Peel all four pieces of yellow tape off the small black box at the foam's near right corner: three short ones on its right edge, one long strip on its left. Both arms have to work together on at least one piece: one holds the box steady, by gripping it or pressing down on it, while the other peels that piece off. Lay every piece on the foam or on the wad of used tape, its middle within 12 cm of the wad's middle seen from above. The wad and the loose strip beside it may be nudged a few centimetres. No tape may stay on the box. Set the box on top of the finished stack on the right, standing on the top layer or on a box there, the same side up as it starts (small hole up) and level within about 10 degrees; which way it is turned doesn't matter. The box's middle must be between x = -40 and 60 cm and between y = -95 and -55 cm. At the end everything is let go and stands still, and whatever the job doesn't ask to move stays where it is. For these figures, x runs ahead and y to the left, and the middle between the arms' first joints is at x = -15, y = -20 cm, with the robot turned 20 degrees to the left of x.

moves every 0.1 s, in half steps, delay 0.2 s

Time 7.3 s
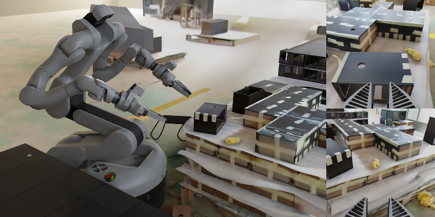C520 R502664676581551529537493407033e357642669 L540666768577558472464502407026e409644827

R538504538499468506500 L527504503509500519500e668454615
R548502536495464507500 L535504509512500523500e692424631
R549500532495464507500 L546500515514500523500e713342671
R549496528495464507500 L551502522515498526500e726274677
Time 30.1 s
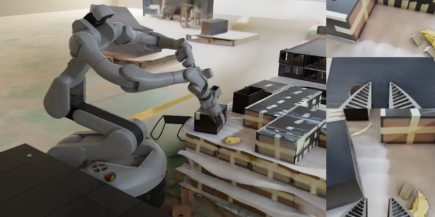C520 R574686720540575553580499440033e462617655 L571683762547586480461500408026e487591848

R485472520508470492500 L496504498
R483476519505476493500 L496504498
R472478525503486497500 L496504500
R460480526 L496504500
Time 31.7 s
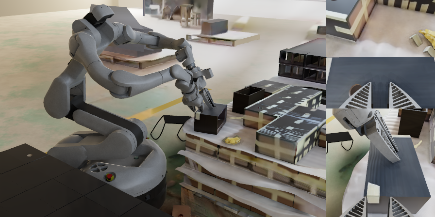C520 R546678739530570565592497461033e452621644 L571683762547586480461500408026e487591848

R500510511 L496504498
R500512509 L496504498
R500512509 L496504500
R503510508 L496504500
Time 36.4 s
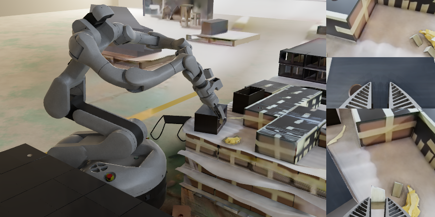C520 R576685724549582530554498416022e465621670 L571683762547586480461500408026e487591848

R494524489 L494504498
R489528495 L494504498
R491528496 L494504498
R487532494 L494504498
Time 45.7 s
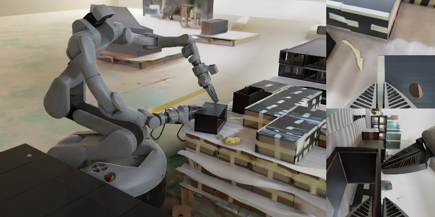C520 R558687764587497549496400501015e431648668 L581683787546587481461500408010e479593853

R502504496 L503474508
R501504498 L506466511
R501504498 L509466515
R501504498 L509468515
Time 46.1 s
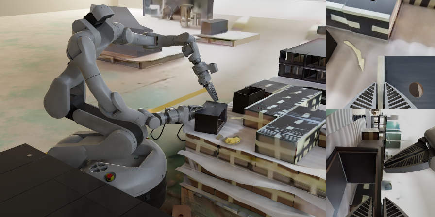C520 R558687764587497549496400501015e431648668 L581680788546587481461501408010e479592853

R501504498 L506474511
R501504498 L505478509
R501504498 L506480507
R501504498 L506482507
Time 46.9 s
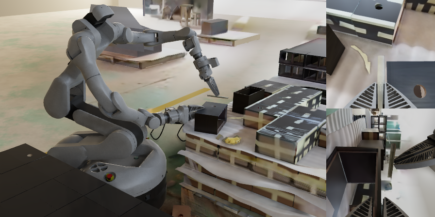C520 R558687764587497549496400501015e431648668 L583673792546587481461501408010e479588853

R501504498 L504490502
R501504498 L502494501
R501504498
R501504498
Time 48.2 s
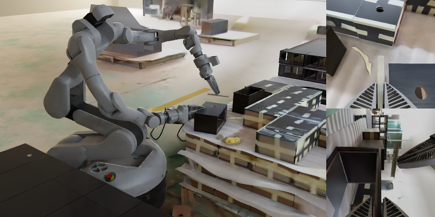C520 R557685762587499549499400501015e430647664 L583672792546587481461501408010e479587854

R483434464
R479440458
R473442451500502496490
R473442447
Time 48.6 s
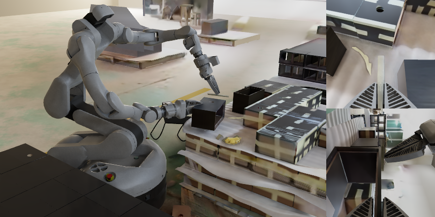C520 R553675755587499549499400501015e427644653 L583672792546587481461500408010e479587853

R470456443500508496490 L508500477
R469468436500512496490e447496471 L513500455500496500491
R472480449501512498490e451502483 L518490449
R470490450501512498490 L525484443497494497491
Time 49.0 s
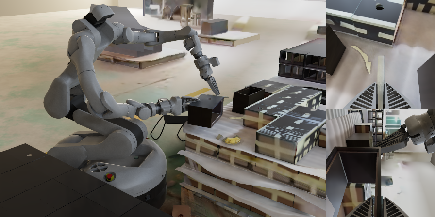C520 R547668744590499544498400501015e421641644 L583673789545588483462501407010e482589852

R466490444500514496490 L523492436496494498491
R470490450500512496490 L524486439496496498491e535498476
R469492452501512498490 L523488438496494498491e535490474
R466488444502514496490 L533478440498492495491
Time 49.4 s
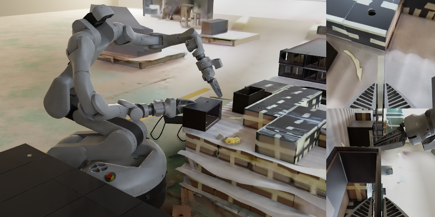C520 R541669733593500536499400502015e411641641 L585674778545588484465500406010e489593847

R470488450500512496490 L525484443498494495491
R470490450500510496490 L518492438496496498491
R466486444502512496490 L516498433497494501491e541470466
R470488450502512496490e454496495 L521488442496494498491e538456473
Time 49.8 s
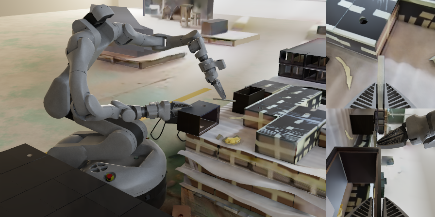C520 R535670722596499527499400502015e404639639 L589673768547587486470501405010e496592841

R472488449500512496490e452498499 L540462448497492492491
R466490444500514496490 L532476437498494495491
R470492450499512497490 L530474441496494494491
R470488448500512496490 L528480440496494494491
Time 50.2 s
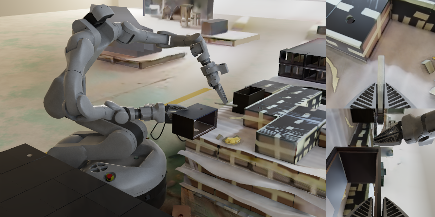C520 R529671710598499518499400502015e395638637 L591675757546588488473501404010e503586834

R467486440500514496490 L525494437499494497491
R470490448501512498490 L524490441497494497491e533468449
R471490450502512496490 L528494440497496497491
R469488441500514496490 L524512439497496497491
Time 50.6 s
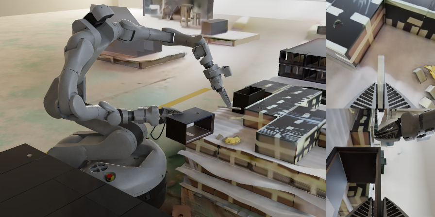C520 R523671700600500510500400502015e388636636 L595675748548587490478501403010e510581825

R471492450499512497490 L512524446
R470492450499510497490e455488502 L508538457
R466488442500512496490e451486503 L509550460e519500452
R464498458501510498490 L505546463e515494454
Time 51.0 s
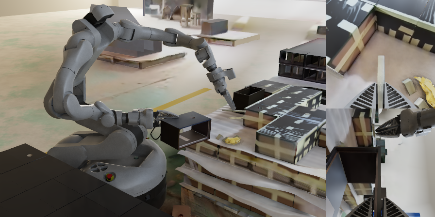C520 R518671688600499500499400503015e382633635 L599679738549586490480500402010e514581816

R467500455501510498490 L517528461
R466488442500512496490 L513544464
R469490452499510497490 L503550473
R469492452499516497490 L502552475
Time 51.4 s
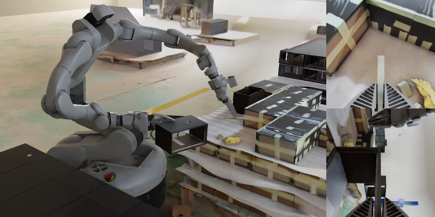C520 R511673677600499492499400502015e375631636 L601688732549586490480500402010e516583808

R468490443500524496490e460514533 L506558472
R472492453500522496490e457516538 L502552475e506514457
R460506461502520501490 L500542480e504508465
R460502448500524500490 L506528481
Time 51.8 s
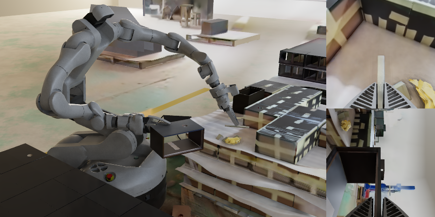C520 R505672666598498478499400503015e369631639 L601700729549587491480501402010e517587802

R469492452500522496490e463514541 L503524484
R468494453500522496490e459516550 L500528491
R460504452501522498490 L498530495
R465502456500520500490 L499526497
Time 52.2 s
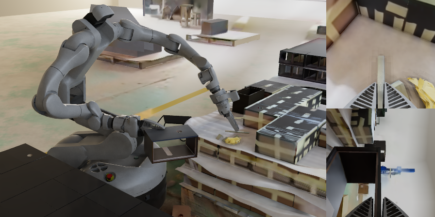C520 R499673655593498463499400503015e363634646 L602704726549587490480500402010e518588798

R468496453498522499490e467512551 L499516497
R466494444499524497490e464516563 L499506497
R463502455501520498490 L500504496
R464504458501520498490 L500502496500500500521e502490490
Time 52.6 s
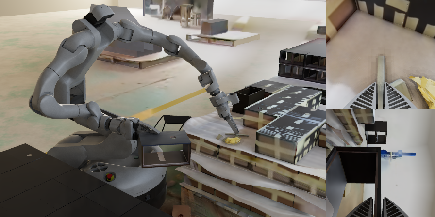C520 R492674643585498448500400503015e358637655 L602707726549587490480500402010e518589796

R464496443499524497490 L499502497500500500521e502488490
R470494450498522499490e482512557 L502496494498502499517
R469494452498522499490e482512566 L497476497
R462502446499524497490 L494454504
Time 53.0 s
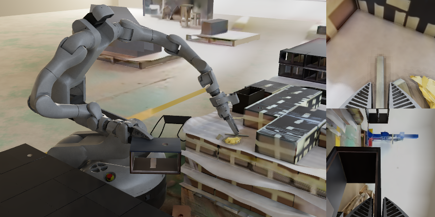C520 R486676633577499436501400503015e354639664 L602707726549587490480500402028e518588796

R469500456499520497490 L495454507
R471494452499520497490 L487454505
R465494441497524497490e502514560 L477448503
R468492449497520497490e501512564 L480454502
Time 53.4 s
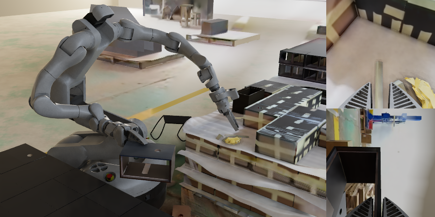C520 R479678623566500425501400502015e353642675 L600698726549587490479500402028e518584800

R469502456501520498490 L476456500e500462515
R467498446498524499490 L466452498e500458515
R470490448496522498490 L476450496
R473490447497522497490e525516548 L473456497
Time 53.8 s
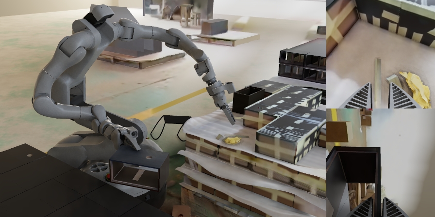C520 R472680611553500415502400502015e355644684 L595689725549587489479500402028e518579805

R469490441497524497490e531518555 L463456499
R474494454497520497490 L470460498e498456504
R477494453497520497490 L470460498e498434495
R471488442497524497490 L473442493
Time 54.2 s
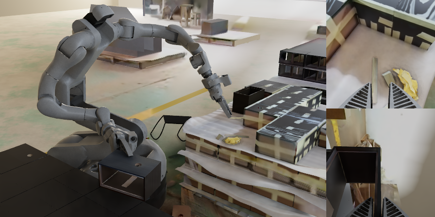C520 R465681601540500408502400501015e361648692 L588681725548587490479501402028e517573808

R473488447496522498490e546516540 L481442489
R476498450496516498490e539512545 L488476502e495450487
R478510456499512497490 L498492506e497458481
R481508459497510497490 L503488497
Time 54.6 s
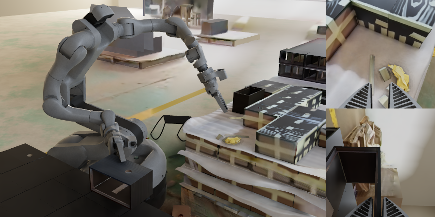C520 R459682590526499403502400502015e368650696 L583674724548587490479500402028e516563807

R493494475497504497490 L501496498
R496496483e514500523 L494506504
R495500481e515500526 L495508507e497466477
R491510485 L498504504e495458472
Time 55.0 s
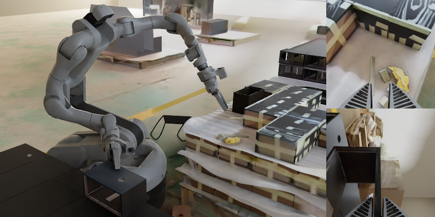C520 R455685583522499402501400501015e371651699 L584672724549586489479500402028e516559805

R495506487 L510480491
R495498487
R498496490 L498508510e495470476
R497494492e510500511 L499508508e494462469
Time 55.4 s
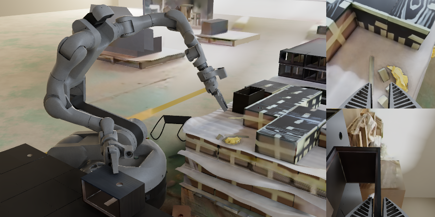C520 R453689580522500402502400500015e373651702 L584671723549586489479499402028e515554803

R497492492e511500514 L509486493
R499494493 L504496502
R499494493 L499506506
R501490494 L499506506e493468471
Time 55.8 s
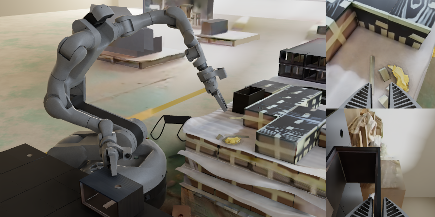C520 R452690579522500402501400500015e373651703 L584672723549586489479500402028e515550800

R502488496 Le492470473
R503486497 L509484493
R503486497
R503486497 L498508510
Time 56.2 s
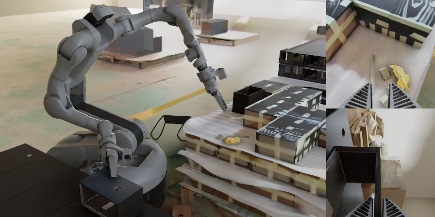C520 R452691578522500402502400500015e373651703 L584671723549586489479499402028e514548798

R503488497 L499508508
R503490499
R503492499
R503494499
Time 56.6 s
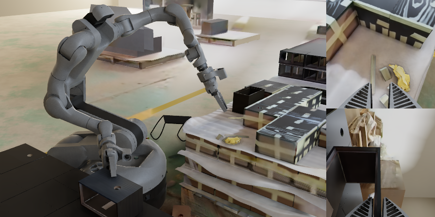C520 R452690578522499402501400501015e373651703 L584672724549587489479500402028e514547798

R503496499
hold
hold
hold
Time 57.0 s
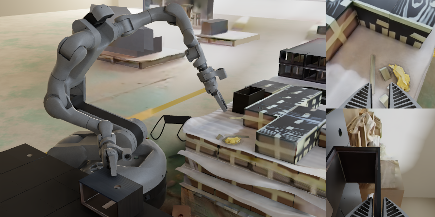C520 R452689578522498402501400502015e374651703 L584672724549587489479500402028e514547797

R500504500
R500508500
R500514500
R497516501
R497516501
R497518501
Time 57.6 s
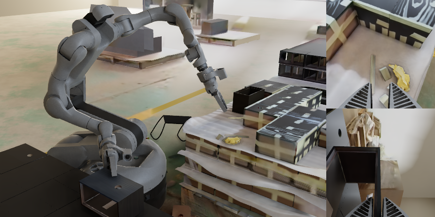C520 R453690578522498403501400503015e374652703 L584672724549587489479500402028e514547797

R498518499
R498516499
R498516499
R499518502
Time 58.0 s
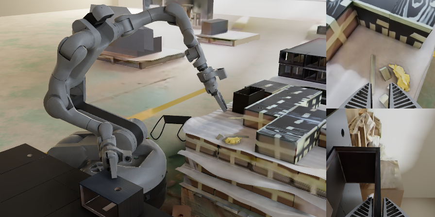C520 R452692578522498403501400503015e375652703 L584672724549587489479500402028e514547797

R499520502
R497520501
R497522501
R497526501
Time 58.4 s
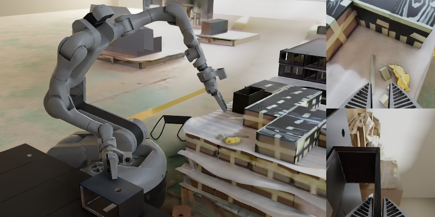C520 R453693578522496403501400504015e377652703 L584672724549587489479500402028e514547797

R497530503
R495530502
R495532502
R500500500500500500490
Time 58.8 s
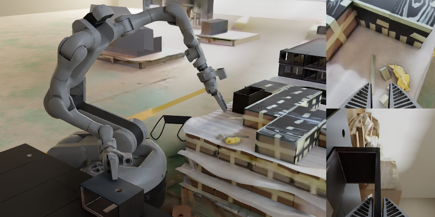C520 R453694578523495403501400505015e377653703 L584672724549587489479500402028e514547797

hold
hold
R497508503
R497510503502500501530
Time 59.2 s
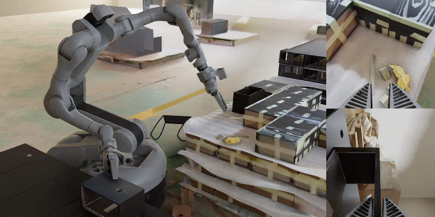C520 R454693577523494403500400506015e378653703 L584672724549587489479500402028e514547797

R497510501502500501530
R497510501502500501524
R498510504502500501505
R506510531
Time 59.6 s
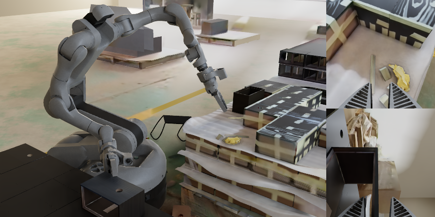C520 R453693577523494403500400506042e378652704 L584672724549587489479500402028e514547797

R513510560
R508510552
R504502550
R508494556
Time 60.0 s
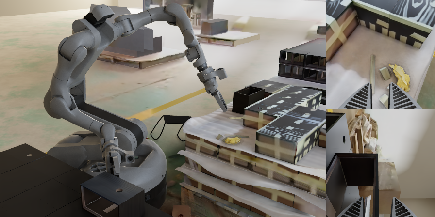C520 R456693585523494403500400506043e378652707 L584672724549587489479500402028e514547797

R508494552
R503464538
R502434531
R495458515
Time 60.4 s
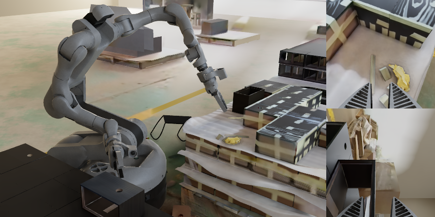C520 R459689595523494403500400506043e378650712 L584672724549587489479500402028e514547797

R493492501e498496510
R497508501e505498509
R499510502
R499510502
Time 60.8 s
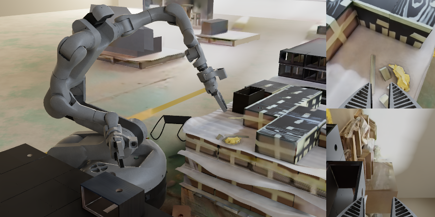C520 R458682597523494403500400506043e375649713 L584672724549587489479500402028e514547797

R499510502
R499510502
R499506502
hold
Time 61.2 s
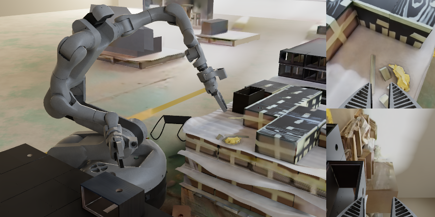C520 R458683597523495403501400506043e375649714 L584672724549587489479500402028e514547797

hold
hold
hold
hold
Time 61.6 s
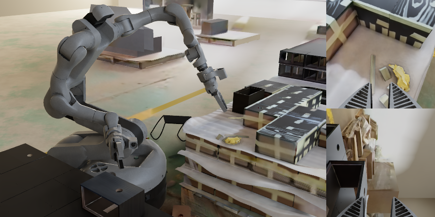C520 R458683597523495403501400505043e375648714 L584672724549587489479500402029e514547797

hold
hold
hold
hold
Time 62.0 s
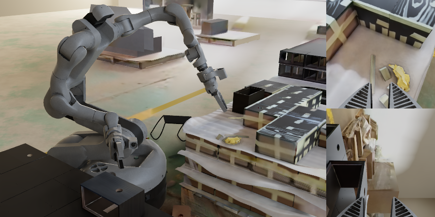C520 R458683597523495403501400505043e375648714 L584672724549587489479500402029e514547797

hold
hold
hold
hold
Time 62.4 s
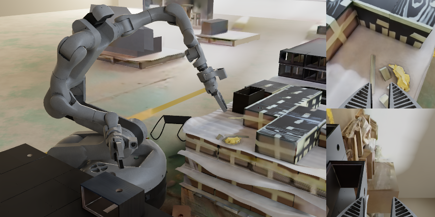C520 R458683597523495403501400505043e375648714 L584672724549587489479500402029e514547797

hold
hold
hold
hold
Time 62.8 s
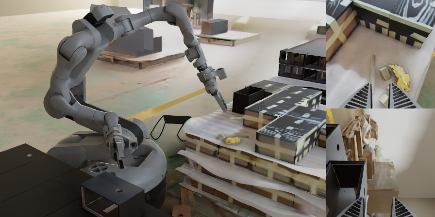C520 R458683597523495403501400505043e375648714 L584672724549587489479500402029e514547797

done
